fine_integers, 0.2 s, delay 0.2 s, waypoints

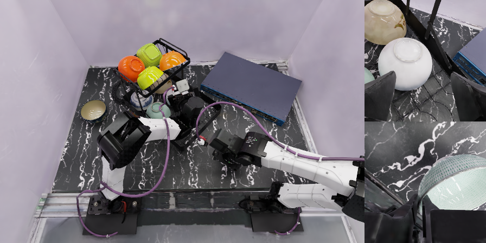R 137 -143 106, 32 12 -94, 81 -55 20, 6. L 434 30 135, 97 19 -15, 22 -95 22, 75. Camera -126 25 850, 51 2 -86, 0 -100 -2
13689,-14309,10590,26685,14695,5226,630,43369,2971,13453,23146,5003,20346,7513

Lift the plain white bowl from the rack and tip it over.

12284,-18108,8190,25461,14826,1526,0,45170,4169,12453,23943,5637,22847,7509
